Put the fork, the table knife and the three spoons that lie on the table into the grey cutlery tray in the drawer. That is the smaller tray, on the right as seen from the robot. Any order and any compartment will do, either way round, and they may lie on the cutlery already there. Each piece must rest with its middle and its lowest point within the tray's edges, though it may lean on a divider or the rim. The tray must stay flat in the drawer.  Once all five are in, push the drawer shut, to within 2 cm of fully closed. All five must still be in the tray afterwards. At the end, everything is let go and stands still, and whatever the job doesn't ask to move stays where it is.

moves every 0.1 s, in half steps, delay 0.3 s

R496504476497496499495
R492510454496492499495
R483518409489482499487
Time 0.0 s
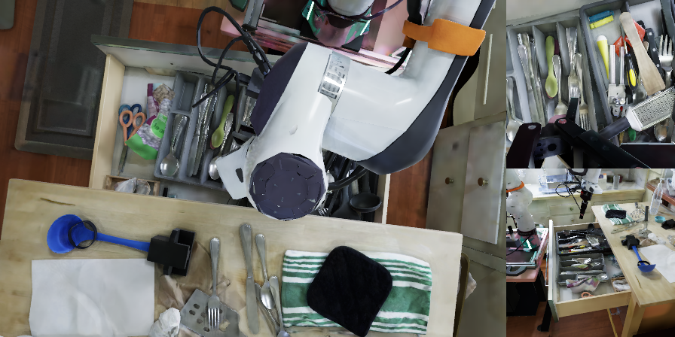C589 R511660268504597526593506465088e555557355

R477526369487476498490
R472532335484470497482
R467538313484468495489
R466542301482466495479
R464544295482464495488
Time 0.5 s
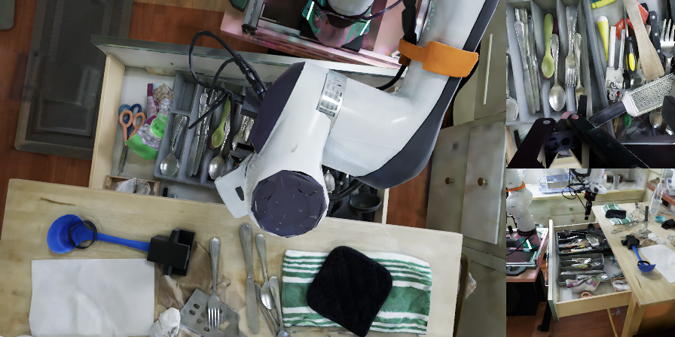C589 R509663258501598521596505472072e553558348

R464544295482464495477
R466542295481464493487
R467536313484468495481
R470530329484472495489
R476520367486478496492
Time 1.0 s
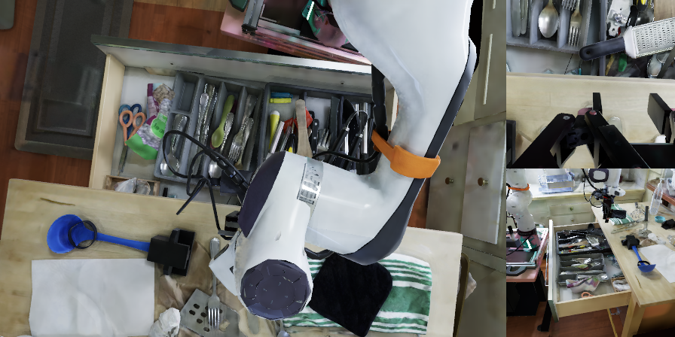C589 R504670226498600509600502493046e545564326

R482512399488484495500
R487502435492490496500
R491496459494494496500
R495492472495498497500
R498490482
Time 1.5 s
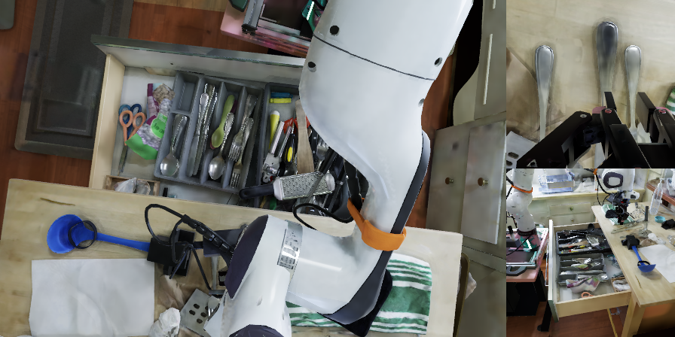C589 R500676203499600502600501508028e540573310

R500490485
R500492487
R499494490
R498498494
hold
